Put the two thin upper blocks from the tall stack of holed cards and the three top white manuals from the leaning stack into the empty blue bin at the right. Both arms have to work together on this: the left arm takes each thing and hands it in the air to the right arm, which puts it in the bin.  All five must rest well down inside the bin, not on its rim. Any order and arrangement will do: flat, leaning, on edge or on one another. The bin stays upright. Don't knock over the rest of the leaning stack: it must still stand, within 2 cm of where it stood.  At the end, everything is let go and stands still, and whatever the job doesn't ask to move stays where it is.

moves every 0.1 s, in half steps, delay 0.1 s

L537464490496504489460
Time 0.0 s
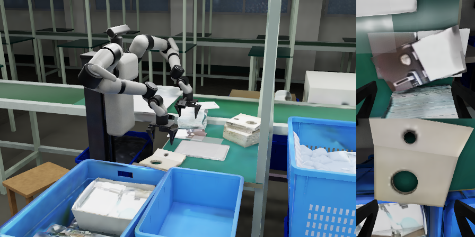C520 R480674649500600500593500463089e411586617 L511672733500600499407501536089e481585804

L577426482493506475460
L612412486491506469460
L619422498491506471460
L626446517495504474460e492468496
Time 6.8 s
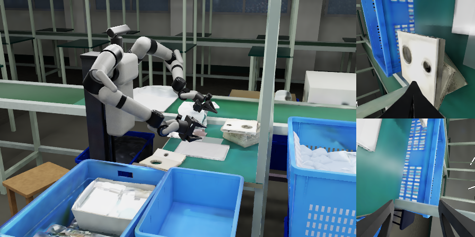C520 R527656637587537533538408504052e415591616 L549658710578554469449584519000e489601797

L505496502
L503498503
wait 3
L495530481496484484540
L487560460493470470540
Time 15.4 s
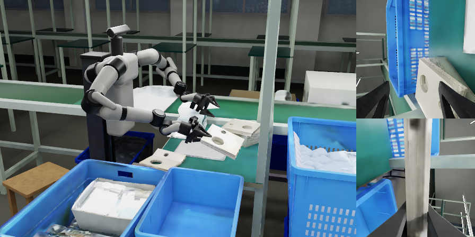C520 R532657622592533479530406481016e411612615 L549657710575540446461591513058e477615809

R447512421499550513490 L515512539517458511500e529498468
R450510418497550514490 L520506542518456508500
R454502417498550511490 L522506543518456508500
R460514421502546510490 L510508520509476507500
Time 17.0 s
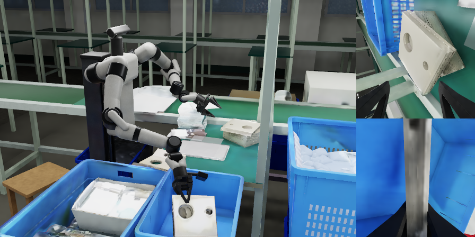C520 R506704566520570431520428433016e428634627 L552661721583554484447584509058e485615800

R506506498 L502496499
R505490496
R504488494
R505490496
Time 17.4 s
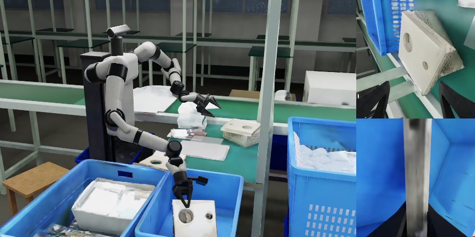C520 R506707566520570431520428433016e430636629 L552661721583553484448585510058e485614800

R503492497
R500494496
R501496497
R499498498
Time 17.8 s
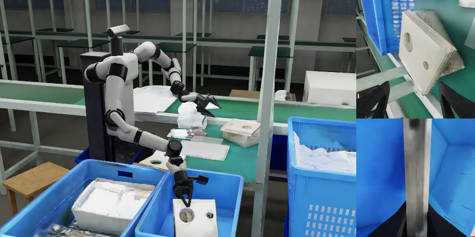C520 R507706566521569431520428434016e430636629 L552661721583553484448585510058e485614800

R499498498
hold
hold
hold
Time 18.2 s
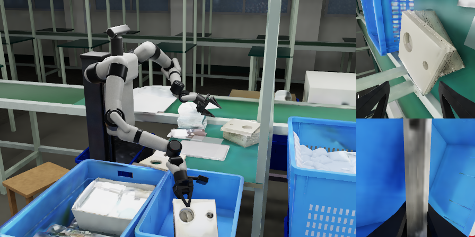C520 R507706566521569430520427434016e430636628 L552661721583553484448585510058e485615799

hold
R501502502502500499540 L490534485498490484491
R500504500502500499540 L482568468496478467491
R501506502502500499540 L466602455494478468494
R499510503501500502540 L467600457493482470500
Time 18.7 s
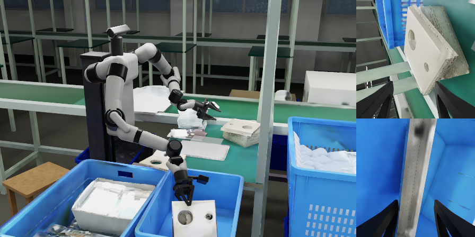C520 R507705565521568430519427434049e430636628 L551668718592539492462592505049e484627793

R496536508520500508533 L488574474495488474500
R494560513539500513520 L506558487497494480500e439588461
R493568515548500514506 L525532497499498485500e453556477
R497564516545500513500 L531526503498498494500
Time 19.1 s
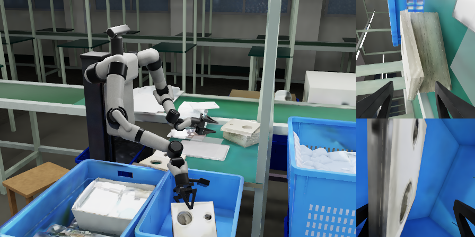C520 R507711564518579441522438424089e433634628 L551680714598520499480598501049e475648782

R497548531538500509500 L537514503499500496500
R497530544529500508500 L545500507500498494500
R495488544514498503500 L545498507500500494500e487520483
R487456539503500501500 L548492503497500493500e483524483
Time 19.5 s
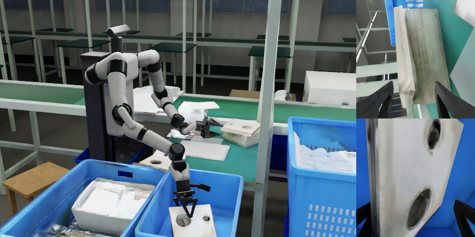C520 R507717569513590459525457413089e437630628 L559683715599517499483599501049e473651779

R484416521494500500500 L525504504
R477394502492502501500 L499514498
R480382499492502501500 L496508500
R487376499489502500500 L497504499e474520493
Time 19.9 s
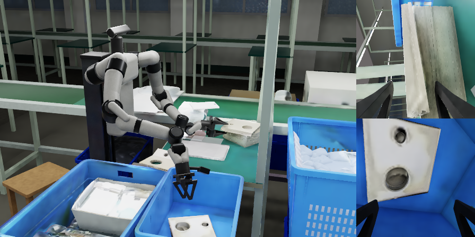C520 R506697573515588455525453415089e428624621 L564682716599514499486599499049e471654777

R490432502 L497504499e474520493
R489490504 L494508500
R483528511507500506500
R483530513507500506500 L503496501
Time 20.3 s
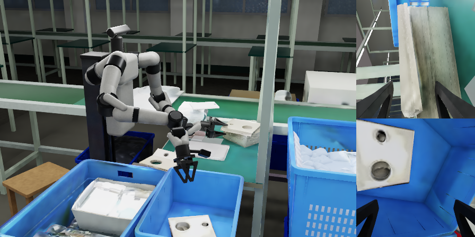C520 R507682572517585450523447418089e425616618 L564683716599515499485599500049e468656777

R486524509506502504500 L503496501
R489522511506502504500
R491518510506500504500
R496510506
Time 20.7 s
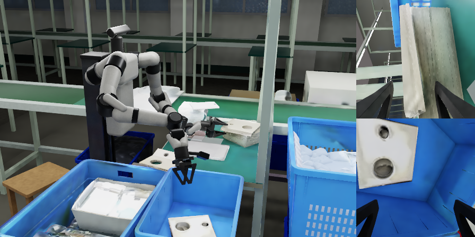C520 R506684572516586451524449418089e425616618 L564683716599515499485599500049e468656777

R499506503
hold
hold
R503500503
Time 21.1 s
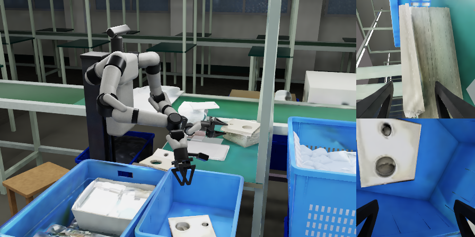C520 R505685572514586452524450417089e425616618 L564683716599515499485599500049e468656777

hold
hold
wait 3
R506474528491482493465 L498500501500500500460
R513450557482464487465 L498500501500500500460
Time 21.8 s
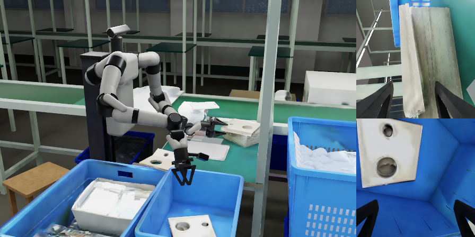C520 R505684574516586452526449418083e424616617 L564683716599515499485599500043e468656777

R512438568477454485477 L500500500502500499464
R503442559476456488500 L500508500501500502481e485512493
R500444558476458488500 L497478499501504504482e492500514
R506440562477456485500 L493448492498508505483
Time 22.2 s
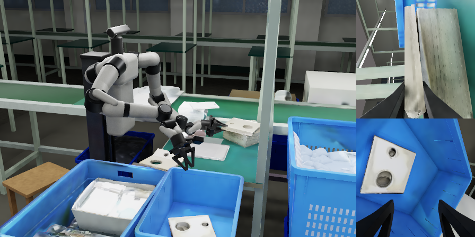C520 R509673588540577450542436436052e413609614 L565680715599513498487599500018e467656777

R510442562479456482500 L488436479497524503490
R514444561479456482500 L487438464497538499490
R519456568484456480500 L485442454496548500490
R525462572487456477500 L486444452495552498490
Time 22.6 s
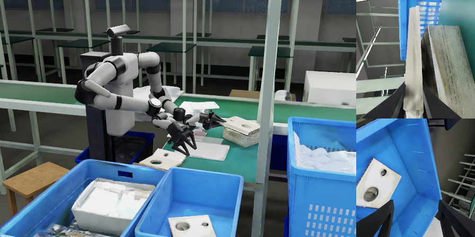C520 R513662603564565459550424459052e406601613 L561672710596519480481598500016e468651786

R531472578493456475500 L488442451494554496490
R535480583497456475500e501488502 L490438455493552494490
R540482585501456474500e508500504 L488432451491552493490
R548472578502458471500 L488430451491552493490
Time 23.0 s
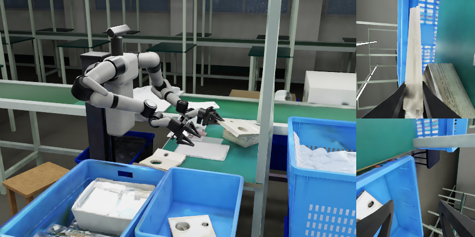C520 R519659621583552482548416477052e403598614 L557667700581521445476597502016e471643796

R554466582501456468500 L486434452491554493490
R547476587501456470500 L489438453492552495490
R543484586503456473500 L489438453490552495490
R545480586504456471500 L488438451490552495490
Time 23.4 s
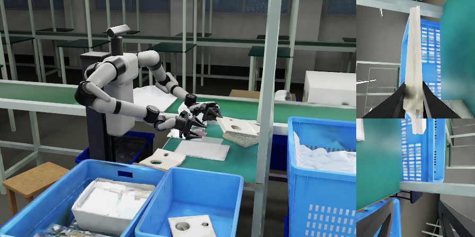C520 R528654639593536511537408488052e407605614 L552659690554518418476597505016e476635799

R547476585504458471500 L496450467493530494490
R545480588504458471500 L504464483495510493490
R557488566504474482500 L504478494498502494490
R566498539503492490500 L503480497498500494490
